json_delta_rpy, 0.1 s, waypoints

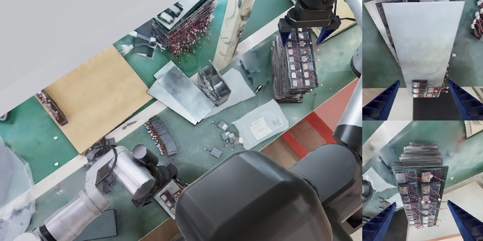R 295 -520 184, -22 14 -97, -54 -84 0, 98. L 194 59 47, -20 -11 -97, 13 -99 9, 91. Camera 148 22 1119, 17 -12 -98, -59 -81 0

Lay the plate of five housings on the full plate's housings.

{"right": {"position": {"x": -0.1, "y": -0.4, "z": 16.0}, "rotation": {"roll": 0.1, "pitch": -0.1, "yaw": -0.7}, "grip": 0.96}, "left": {"position": {"x": -0.3, "y": -1.6, "z": -7.1}, "rotation": {"roll": -0.2, "pitch": -0.1, "yaw": 0.2}}}
